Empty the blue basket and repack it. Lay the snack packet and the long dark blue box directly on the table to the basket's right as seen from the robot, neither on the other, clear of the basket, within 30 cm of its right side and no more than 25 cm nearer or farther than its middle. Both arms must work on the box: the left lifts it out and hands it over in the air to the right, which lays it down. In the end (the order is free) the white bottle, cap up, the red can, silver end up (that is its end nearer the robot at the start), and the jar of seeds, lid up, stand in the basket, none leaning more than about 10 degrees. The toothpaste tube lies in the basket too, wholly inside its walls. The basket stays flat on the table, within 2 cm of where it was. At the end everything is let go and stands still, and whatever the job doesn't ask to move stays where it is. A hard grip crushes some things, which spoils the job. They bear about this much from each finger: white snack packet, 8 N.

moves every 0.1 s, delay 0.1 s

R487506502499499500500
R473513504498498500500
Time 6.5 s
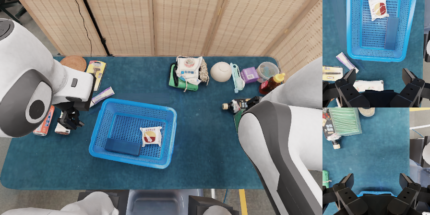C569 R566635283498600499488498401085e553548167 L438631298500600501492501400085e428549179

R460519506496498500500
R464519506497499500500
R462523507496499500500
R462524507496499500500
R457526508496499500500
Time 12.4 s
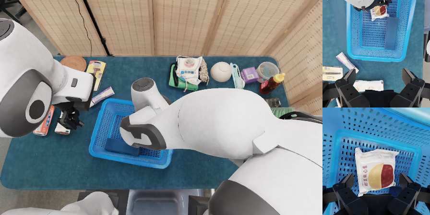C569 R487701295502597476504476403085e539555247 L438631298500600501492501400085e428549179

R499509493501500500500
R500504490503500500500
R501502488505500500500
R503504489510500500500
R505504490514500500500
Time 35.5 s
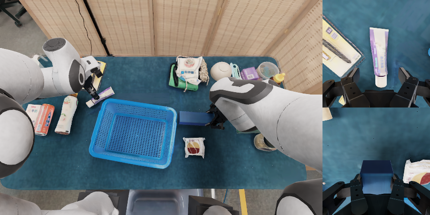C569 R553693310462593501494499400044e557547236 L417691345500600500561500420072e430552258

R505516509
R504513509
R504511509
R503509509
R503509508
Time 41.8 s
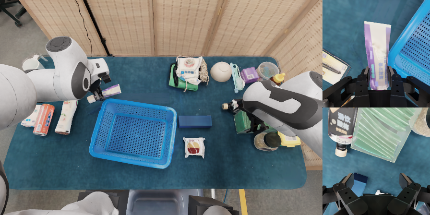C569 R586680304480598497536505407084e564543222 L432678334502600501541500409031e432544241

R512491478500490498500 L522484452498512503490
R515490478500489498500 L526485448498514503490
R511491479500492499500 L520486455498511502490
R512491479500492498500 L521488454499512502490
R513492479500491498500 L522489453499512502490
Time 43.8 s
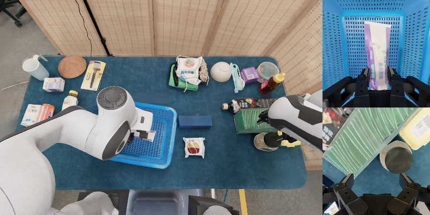C569 R610676292493600497570503429084e567541213 L471677290499600498486498401031e434540210

R512503485502492497500 L506533482
R512503485501493498500 L504537484
R510503486501493498500 L503535487
R509503487501494498500 L503533489
R507503488501494498500 L502529491
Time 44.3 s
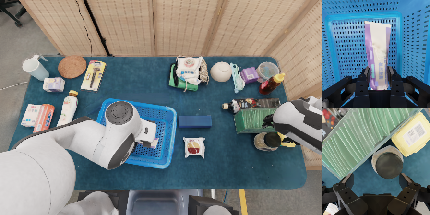C569 R615676289496600498576502435084e567541212 L473688286499600499481499402031e438540218

R505504489501495498500 L501524492
R503503490500496498500 L500517493
R504504489500496498500 L499510494
R505504489500496498500 L499504496
R507505489501496498500 L498501497
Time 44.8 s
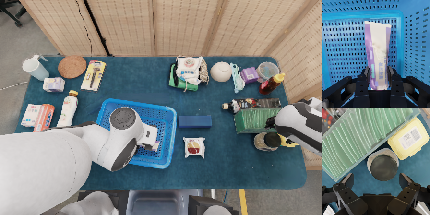C569 R618677288498600499580501440084e568541212 L474696284500600498482498402031e441541228

R508505488501495498500 L498499498
R508505488500495498500 L498499498
R506505489500496498500 L498499498
R503505491500497499500 L498499498
R501505492 L498499498
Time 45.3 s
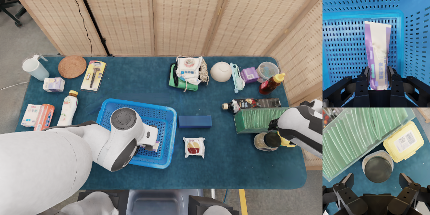C569 R621677287500600500582501443084e568541212 L474696284500600498482498402031e442542228

R499505492 L498499498
R499505493 L498499498
R498504493 L498499498
R498504493 L498499498
R498504494 L499498499
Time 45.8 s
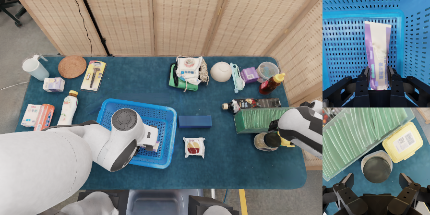C569 R622677286500600500583500444084e568541212 L474697283499600498483498401031e442541228

R498502496 L499498500
R498500498 L499498500
R499499500
R498498501
R498498502
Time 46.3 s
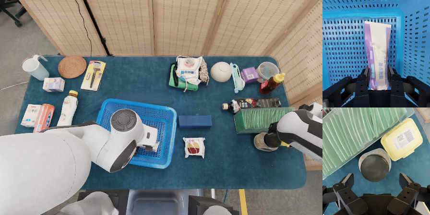C569 R621679284500600500583500444084e568541212 L474696283499600499483498401031e441541227

R499498501
R499498501
R500498500
hold
hold
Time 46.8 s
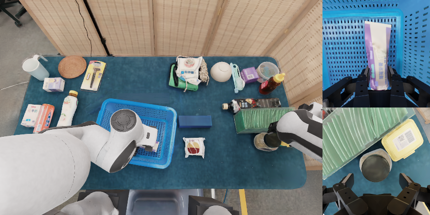C569 R621678285500600500583500444084e568541212 L474696283499600499483499401031e441541227

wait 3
R499512501 L499510499499498500490
R498524502 L497521499498495500490
R499531503 L498525499498495500490
R501535503 L499528499498496500490
R503536503 L501527500
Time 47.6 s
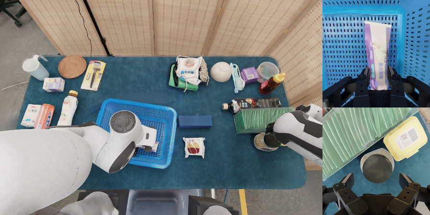C569 R620682285500600501583501444084e569542214 L473699283499600499486499401031e442542231

R505535503 L501525501
R505526503 L501519503
R504518503 L502513504
R504511505499499499460 L503509505499499500521
R503506506500499499460 L504506506499499500521
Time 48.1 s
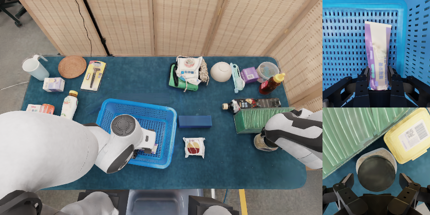C569 R620690284500600500583500443083e570544223 L472705281499600498486498401031e444544239

R503505507500499500460 L504505506499499500521
R503505506500499500460 L504505506499499500515
R503505505500499500460 L503505504499499500506
R503505503499500500460 L502505502
R503505503499500499460 L501504500
